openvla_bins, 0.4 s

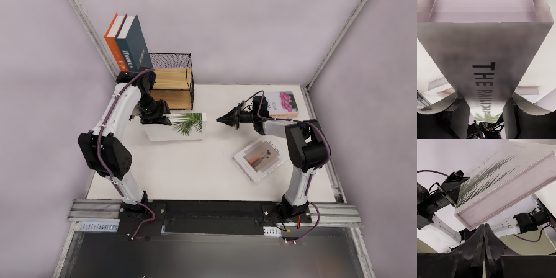R 49 -89 845, -96 -6 27, 9 85 53, 0. L -174 -81 799, 15 44 89, -7 -89 45, 36. Camera 845, -1 -50 -87

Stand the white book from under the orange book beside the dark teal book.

139 121 126 129 131 133 0 119 113 112 167 120 172 75
